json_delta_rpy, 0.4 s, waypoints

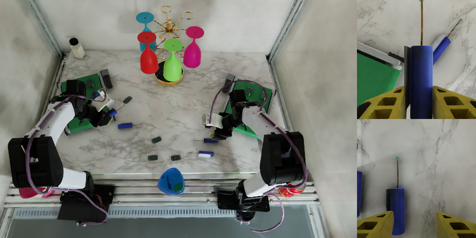R 273 -183 73, 8 48 -87, 99 2 11, 40. L 296 268 102, 33 -38 -86, -67 -74 6, 22. Camera -175 -30 946, 49 0 -87, 4 -100 3

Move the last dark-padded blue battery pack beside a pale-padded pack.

{"right": {"position": {"x": -23.7, "y": -11.3, "z": -15.1}, "rotation": {"roll": -2.9, "pitch": 6.1, "yaw": -0.2}}, "left": {"position": {"x": 10.5, "y": 53.7, "z": -4.1}, "rotation": {"roll": 1.7, "pitch": -0.9, "yaw": 23.6}, "grip": 0.00}}
